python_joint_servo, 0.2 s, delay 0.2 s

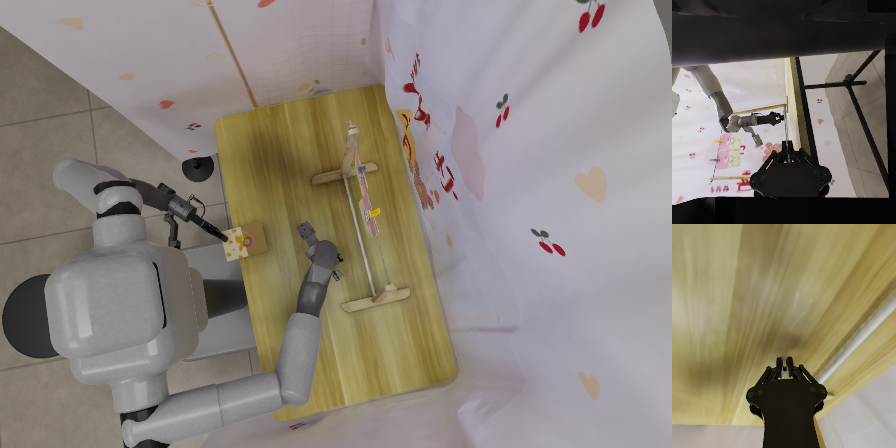R joints 72 0 -110 -62 8 40 58, 414 24 36, 8 -6 -100, 90 43 4, 11. L joints 44 28 16 -66 101 -11 76, 101 174 26, 71 -70 1, 1 0 -100, 2. Camera 419 -20 1446, 3 12 -99, 98 -19 0
right.servo_j([1.261, -0.006, -1.928, -1.087, 0.134, 0.696, 1.006])
right.gripper.move(0.011)
left.servo_j([0.772, 0.484, 0.279, -1.154, 1.762, -0.183, 1.328])
left.gripper.move(0.002)

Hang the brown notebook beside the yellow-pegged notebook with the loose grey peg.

right.servo_j([1.318, 0.035, -1.878, -1.178, 0.100, 0.734, 1.073])
right.gripper.move(0.000)
left.servo_j([0.820, 0.527, 0.292, -1.233, 1.724, -0.137, 1.323])
left.gripper.move(0.000)
